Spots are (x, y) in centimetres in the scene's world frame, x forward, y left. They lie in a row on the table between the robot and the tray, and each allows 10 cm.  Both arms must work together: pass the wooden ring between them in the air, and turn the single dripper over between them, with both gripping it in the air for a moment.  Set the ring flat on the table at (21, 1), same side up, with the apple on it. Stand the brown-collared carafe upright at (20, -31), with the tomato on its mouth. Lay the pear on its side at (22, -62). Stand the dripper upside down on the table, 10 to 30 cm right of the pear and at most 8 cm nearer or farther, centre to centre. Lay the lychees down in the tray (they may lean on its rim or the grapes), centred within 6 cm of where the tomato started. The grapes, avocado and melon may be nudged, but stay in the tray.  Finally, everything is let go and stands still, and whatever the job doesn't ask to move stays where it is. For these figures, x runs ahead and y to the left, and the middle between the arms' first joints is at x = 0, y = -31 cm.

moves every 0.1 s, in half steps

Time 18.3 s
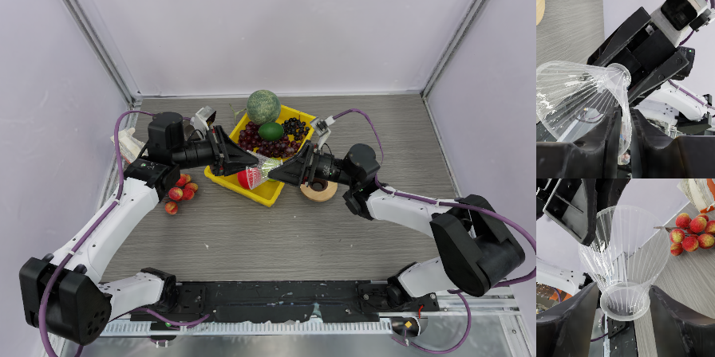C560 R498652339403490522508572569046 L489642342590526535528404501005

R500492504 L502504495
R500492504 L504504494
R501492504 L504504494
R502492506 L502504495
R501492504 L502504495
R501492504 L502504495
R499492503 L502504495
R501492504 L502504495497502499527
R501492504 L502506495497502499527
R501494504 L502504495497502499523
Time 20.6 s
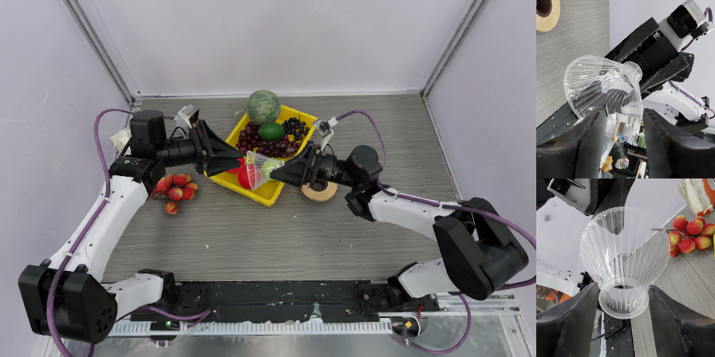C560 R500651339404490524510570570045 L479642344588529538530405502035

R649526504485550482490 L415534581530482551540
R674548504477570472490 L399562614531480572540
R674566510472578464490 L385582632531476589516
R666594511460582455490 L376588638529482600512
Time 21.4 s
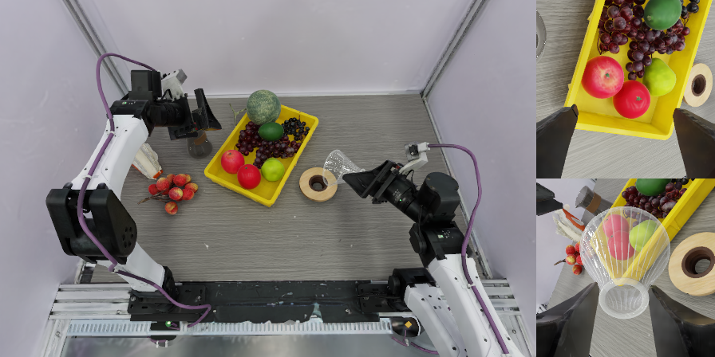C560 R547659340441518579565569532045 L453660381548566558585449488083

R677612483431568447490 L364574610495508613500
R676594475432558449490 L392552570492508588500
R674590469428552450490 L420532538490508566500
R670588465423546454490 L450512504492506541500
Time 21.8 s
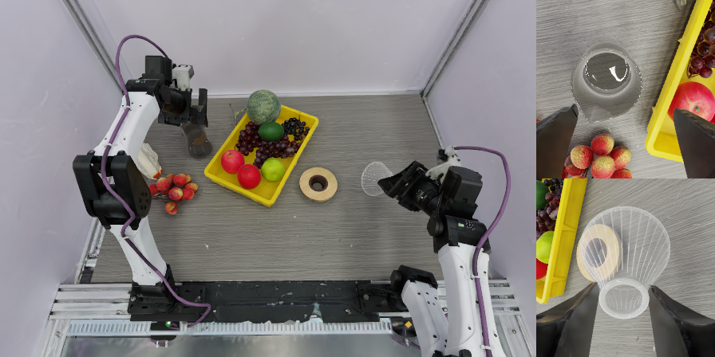C560 R578674340484556581583552480045 L438672397516582555598491484083

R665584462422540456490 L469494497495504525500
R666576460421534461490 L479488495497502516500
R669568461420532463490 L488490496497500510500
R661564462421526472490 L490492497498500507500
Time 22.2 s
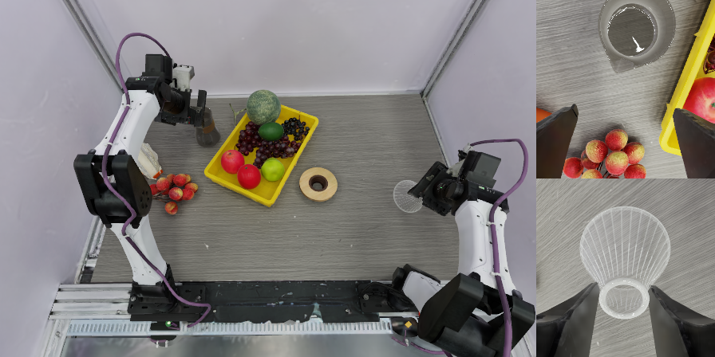C560 R603687337510583554581525447045 L435672397512583554598497483083

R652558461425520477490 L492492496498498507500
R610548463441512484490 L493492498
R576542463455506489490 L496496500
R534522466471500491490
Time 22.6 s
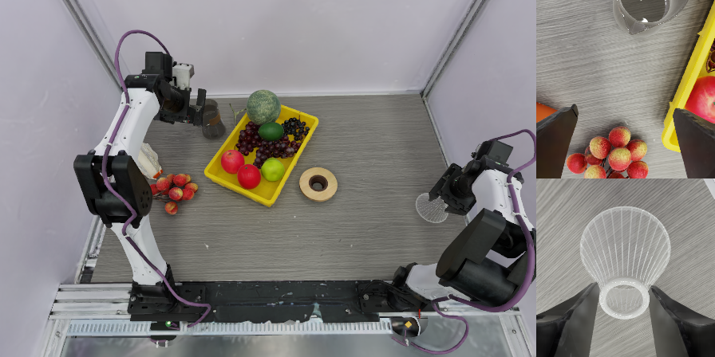C560 R619695335519593531577506437045 L435670397510583554599499483083

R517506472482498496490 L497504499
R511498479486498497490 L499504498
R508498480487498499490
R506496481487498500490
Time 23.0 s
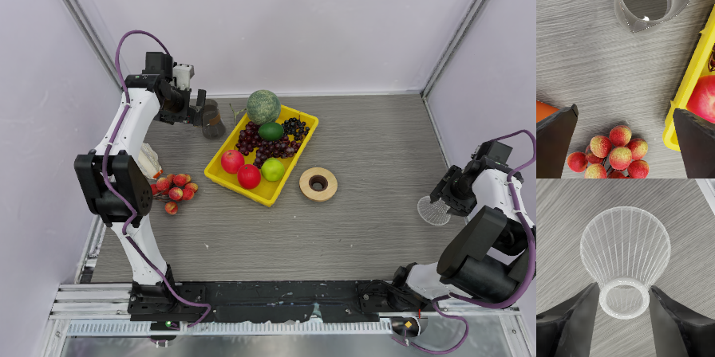C560 R620696334520593529577503437045 L434671396509584554599500483083

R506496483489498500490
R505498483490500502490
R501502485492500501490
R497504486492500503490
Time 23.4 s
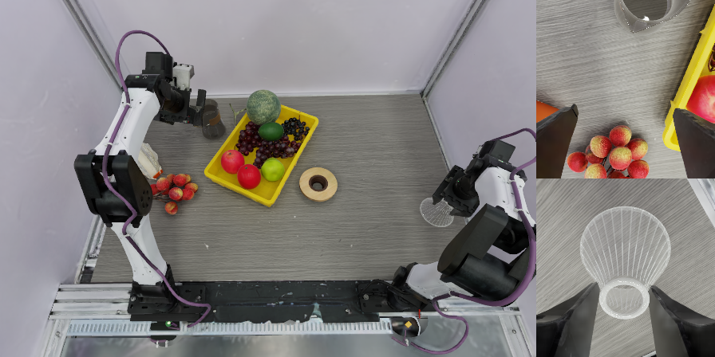C560 R621695333521594526578500437045 L434671396509584554599500483083

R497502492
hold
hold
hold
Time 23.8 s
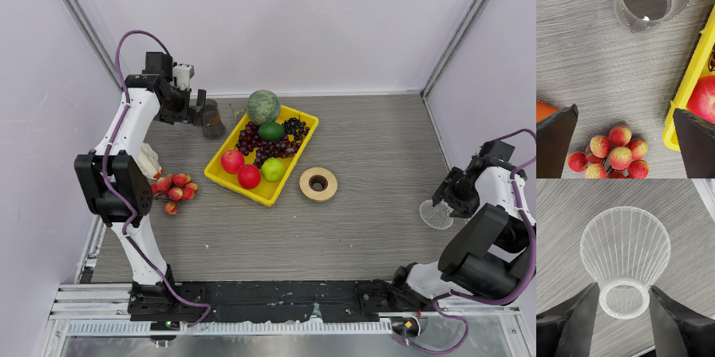C560 R621695332520595524578500437045 L434671396509584554599500483083

hold
R500510504 L503500508504500499500
R500520506 L507500514508500497500
R500530506 L523500545524500495500
R500538506 L540502575538500492500
R499544503 L554500595552500491500
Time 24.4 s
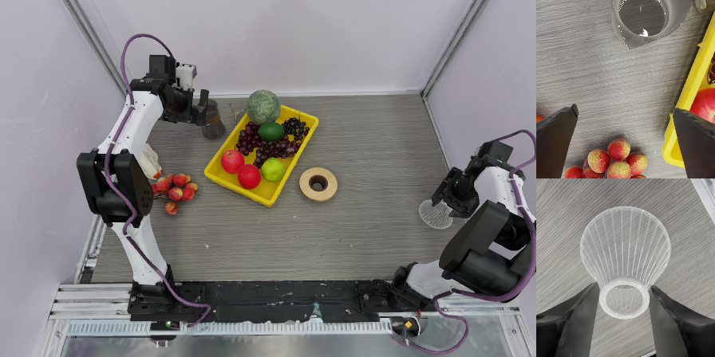C560 R621697332520595524578500437045 L437674401511580559598500482083

R496548500 L563486611562500488500
R496538501 L547476598556498490500
R498530501 L530468581546496491500
R499520503 L513470557531496493500
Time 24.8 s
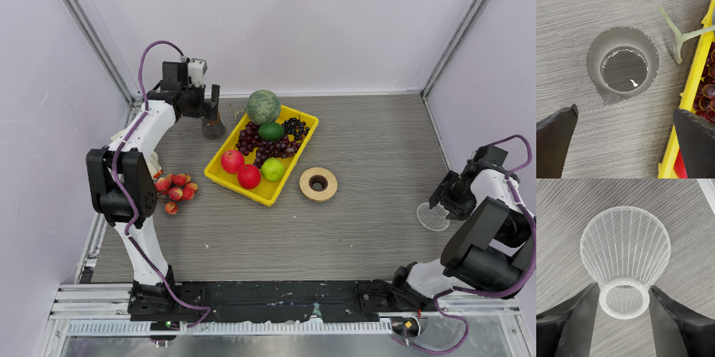C560 R621701332520595524578500437045 L444674411514567573598500481083

R496518500 L505482537519496495500
R495518498 L503496520509496497500
R494518496 L502504512505498496500
R494518496500500500528 L502506510
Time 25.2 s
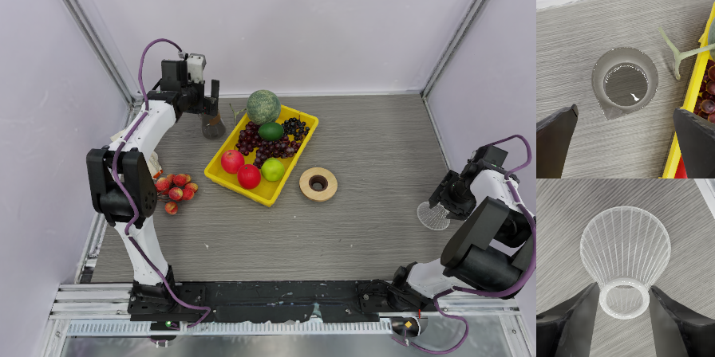C560 R621701333520595525578500437045 L444671414514561578598500482083

R494518496500500500528 L503508509
R494516496500500500527 L503508508
R495508498 L501508504
hold
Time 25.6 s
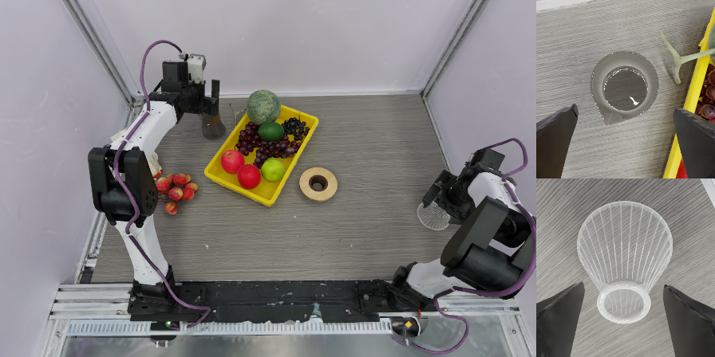C560 R621703332520595525578500437071 L445672415514560579598500482083

hold
hold
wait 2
R497486497
R497472497
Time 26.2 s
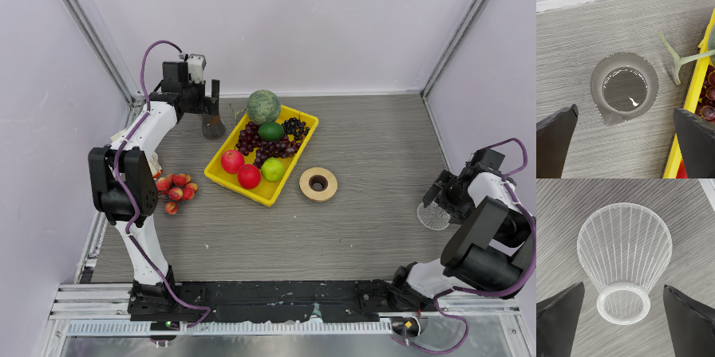C560 R621703332521595525578500437071 L445672415514560579598499483083

R494426496
R492380496
R466366513502488499500
R435380520501478502500
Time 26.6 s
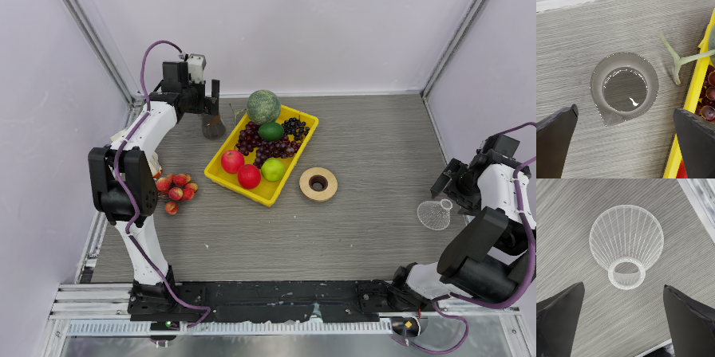C560 R621689335523593529579500439071 L445672415514560579598499483083

R374444528493458505492
R340492536488446507492
R325516550489438506494
R325526558493438505500
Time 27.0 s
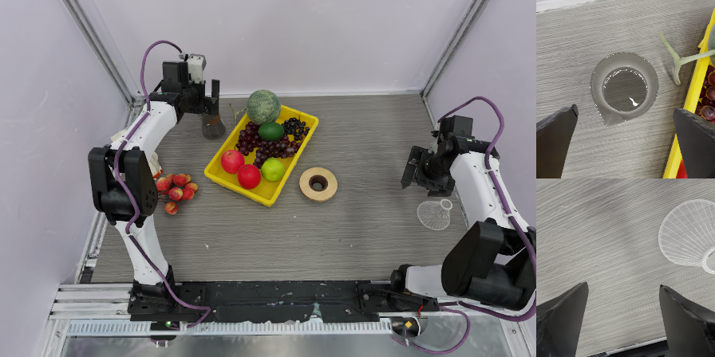C560 R600685342513594532593500463064 L445672415514560579598499483083

R332534560494440502500
R337534571496440501500
R337526584503438501500
R336516597507438502500
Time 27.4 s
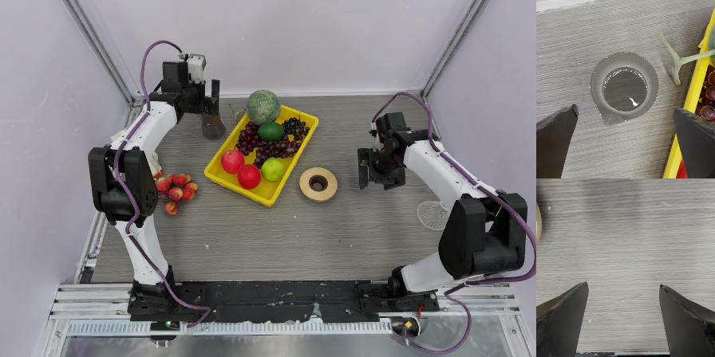C560 R570693351500596528600499502064 L445672415514560579598499483083

R340510598511440502500
R346510591510440503500
R388504567508454504500
R424498547506466504500
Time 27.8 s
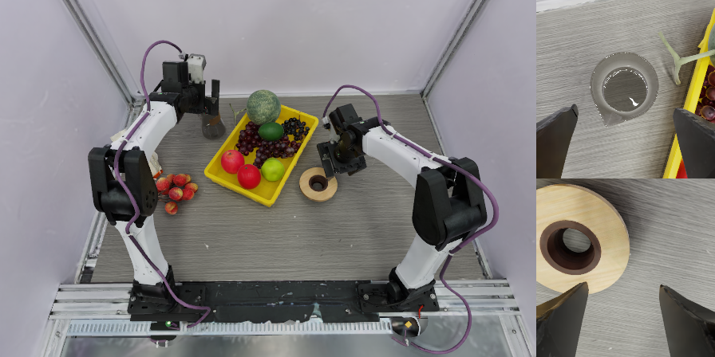C560 R550696362493596529596498527064 L445672415514560579598499483083

R463492527504480505500
R481488518504488505500
R487488516504492505500
R488490513503494503500
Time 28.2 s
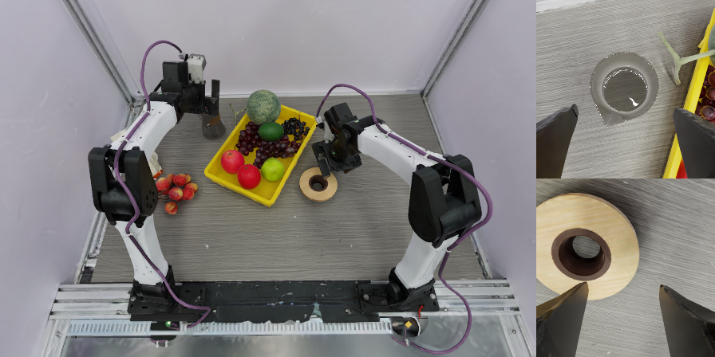C560 R547697364491595529594498533064 L445672415514560579598499483083

R488490513503494503500
R488490513503494503500
R492492512501496504500
R494494507
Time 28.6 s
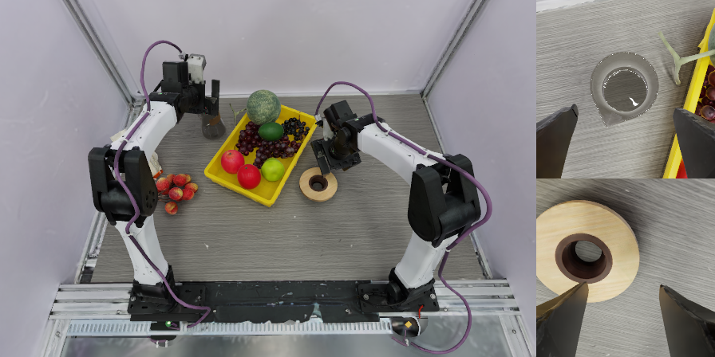C560 R546695365490595530594499535064 L445672415514560579598499483083

R496498501
hold
hold
hold
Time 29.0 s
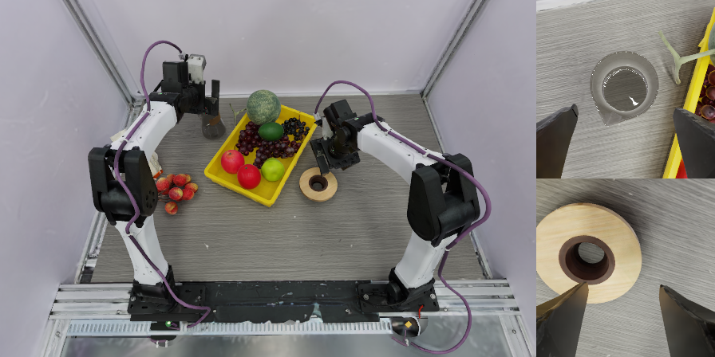C560 R545695366489595530594500535064 L445672415514560579598499483083

hold
L502512510
L503524520
L506546532
L507568542
L509576552
L509572554506500500500
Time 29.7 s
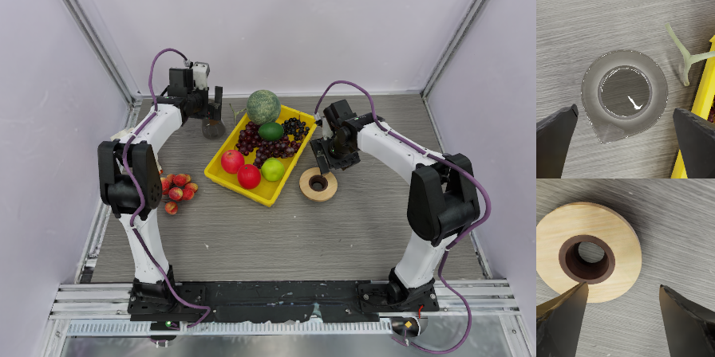C560 R545695365489595530594500535064 L445683418514564576598499483083

L509544548511500500500
L509520541513500500500
L507498531513500500500
L508492527511500500500
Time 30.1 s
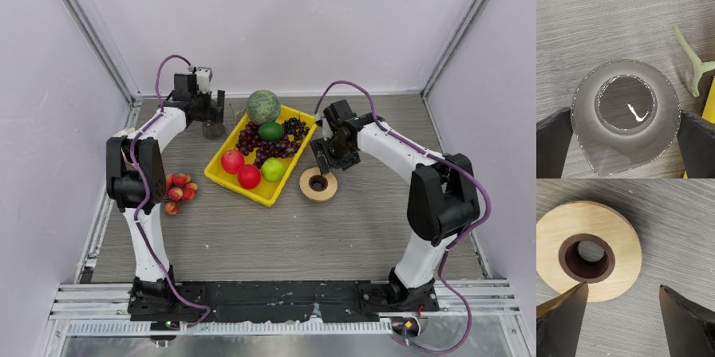C560 R546695365489595530594500535064 L445688421514563577598499483083

L508494523508500499500
L508496521508500499500
L508496521508500499500
L508496521508500499500
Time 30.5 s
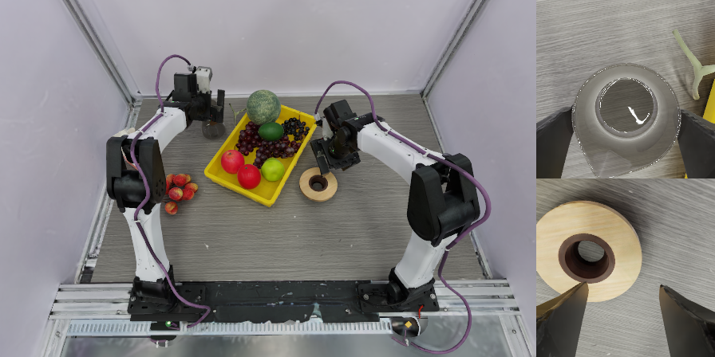C560 R546695365489595530594500535064 L445688422514562577599499483083

L508496516506500500460
L507494512504500500460
L505488509504500500460
L503488508504500499460
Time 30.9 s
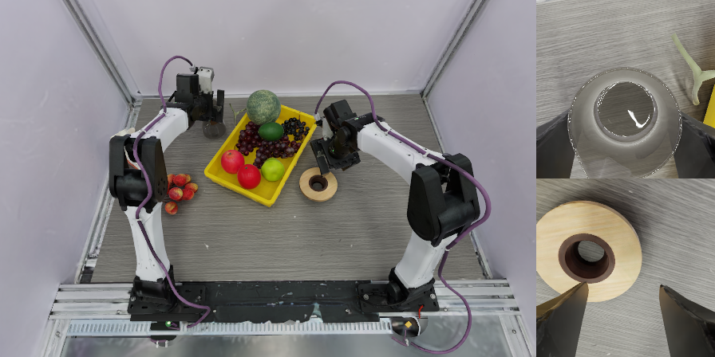C560 R546695365489595530594500535064 L446689423514561578598500483071

L500488506504500499460
L500488504504500499460
L500488504
L500488504
L500476504
L499464503
L499424503
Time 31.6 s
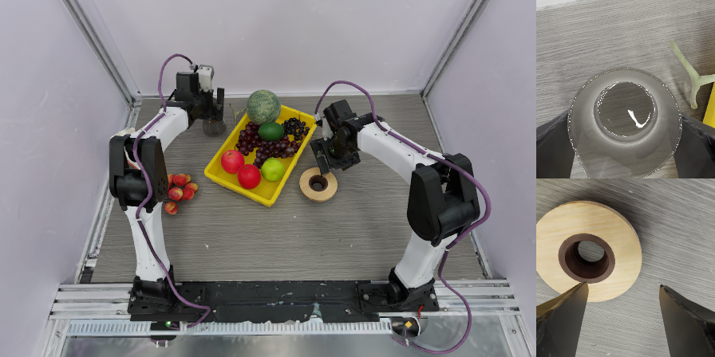C560 R546695365489595530594500535064 L446687424514560579598500483071

L497390497
L501360485
L504342475498502501490
L524342433494510500490
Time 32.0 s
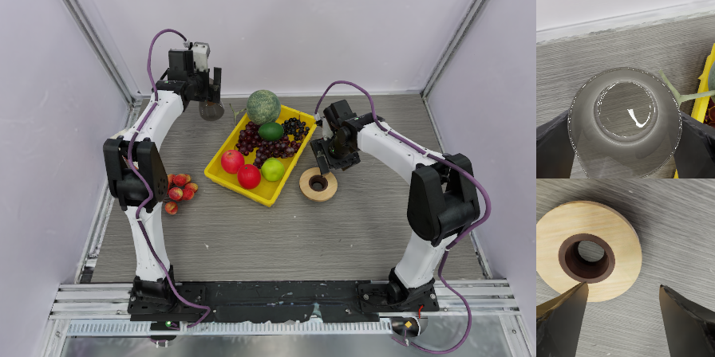C560 R546695365489595530594500535064 L447667427514556581598500483071

L547344397490520502490
L576376354488530502490
L599396329490540502490
L607424317494546500490
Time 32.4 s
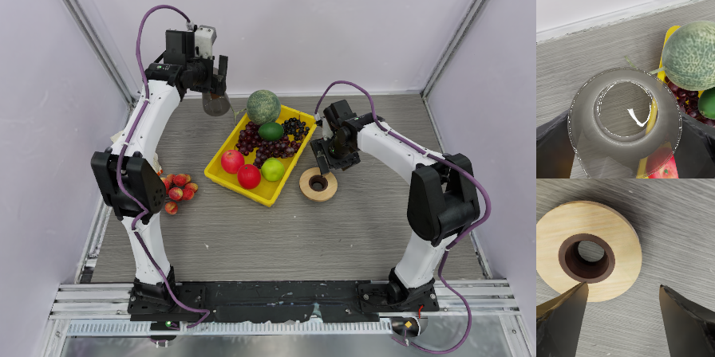C560 R546695365489595530594500535064 L458649412523558578596500471071

L606456315494548502490
L602488326492548503490
L600508333492548503490
L600518337494548502490
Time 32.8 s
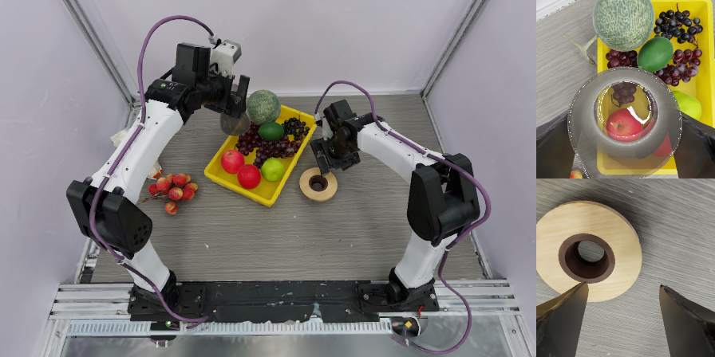C560 R546695365489595530594500535064 L475645387540559570587499451071

L598522338496546501490
L598520340500546500490
L599518346504546499490
L598526351506544498490
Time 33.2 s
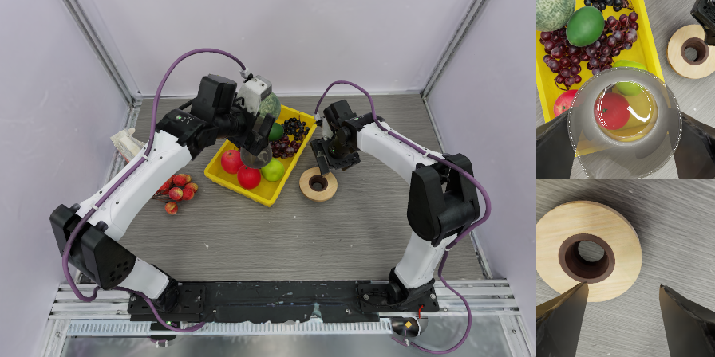C560 R546695365489595530594500535064 L491649363554561557573499432071

L597536353506544498490
L596548356504542499490
L593556359503540497490
L586566370503536497490
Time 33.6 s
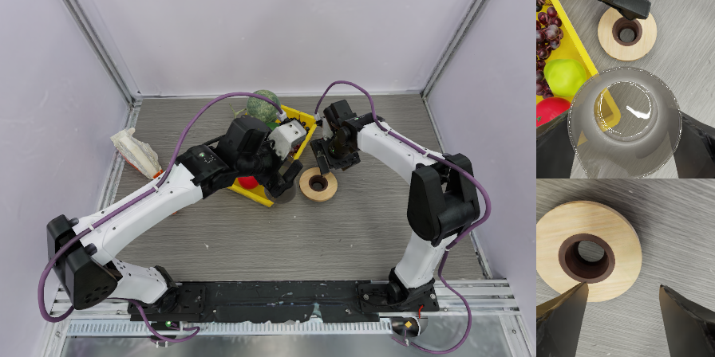C560 R546695365489595530594500535064 L508657338567562541553499415071

L580574376504532494490
L558582410504522494490
L540588440506512493490
L518580479505502492490
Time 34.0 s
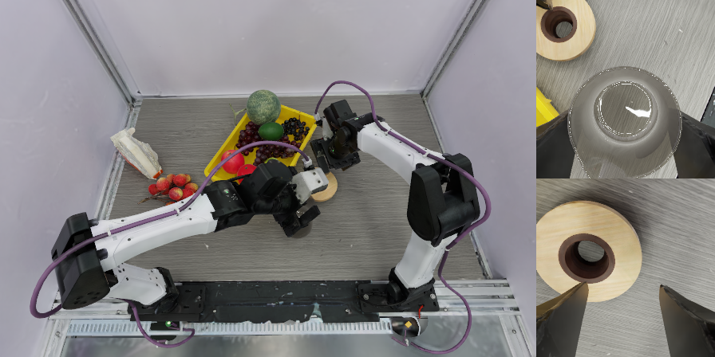C560 R546695365489595530594500535064 L518672322572563530539499408071

L508574499505498492490
L505554509505496492490
L505540507504498494490
L501524504
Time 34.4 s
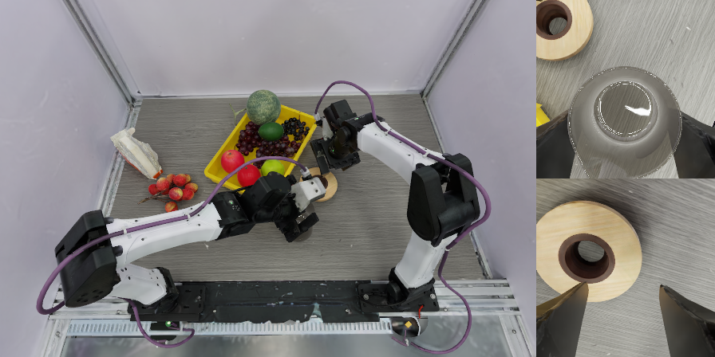C560 R546695365489595530594500535064 L519679322573560532540500409071

L498514501
L496514500
L492518496
L490520495
